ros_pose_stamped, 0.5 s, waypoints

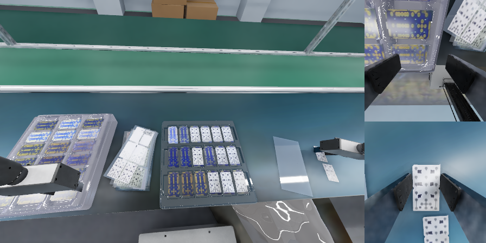R 501 -647 16, 32 -10 -94, -30 -95 0, 43. L 376 408 126, -1 -3 -100, 4 -100 3, 71. Camera 284 90 620, 55 -9 -83, -6 -100 7
right_pose: {position: {x: 0.5014, y: -0.6465, z: 0.0157}, orientation: {x: 0.974, y: -0.150, z: 0.168, w: 0.026}}
right_gripper: {position: 0.0425}
left_pose: {position: {x: 0.3758, y: 0.4079, z: 0.1260}, orientation: {x: 1.000, y: 0.022, z: -0.003, w: 0.013}}
left_gripper: {position: 0.0709}

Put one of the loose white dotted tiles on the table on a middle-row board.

right_pose: {position: {x: 0.5007, y: -0.6455, z: 0.0398}, orientation: {x: 0.973, y: -0.151, z: 0.170, w: 0.026}}
right_gripper: {position: 0.0387}
left_pose: {position: {x: 0.3759, y: 0.4078, z: 0.1261}, orientation: {x: 1.000, y: 0.022, z: -0.003, w: 0.013}}
left_gripper: {position: 0.0699}
